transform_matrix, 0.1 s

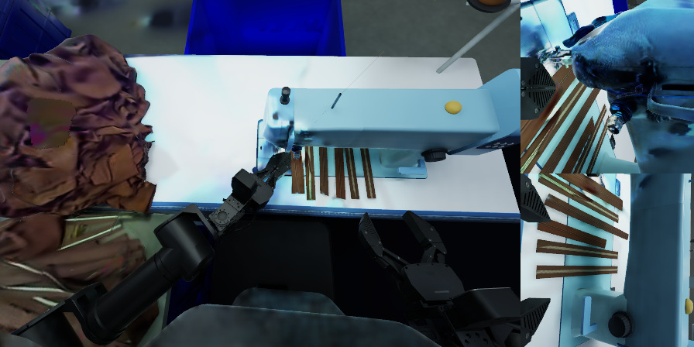R 167 -243 76, 86 7 -51, 8 -100 0, 89. L 318 -24 17, 75 -57 -33, -60 -80 0, 0. Camera 147 27 522, 23 4 -97, 3 -100 -4
right matrix: 0.512 0.083 0.855 0.167 0.041 -0.997 0.071 -0.243 0.858 -0.001 -0.514 0.076; gripper: 0.089
left matrix: 0.266 -0.599 0.755 0.318 -0.197 -0.800 -0.566 -0.024 0.944 0.002 -0.331 0.017; gripper: 0.000

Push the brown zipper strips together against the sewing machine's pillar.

right matrix: 0.510 0.083 0.856 0.167 0.042 -0.997 0.072 -0.243 0.859 -0.001 -0.512 0.076; gripper: 0.090
left matrix: 0.274 -0.605 0.748 0.317 -0.206 -0.796 -0.569 -0.037 0.939 0.002 -0.343 0.014
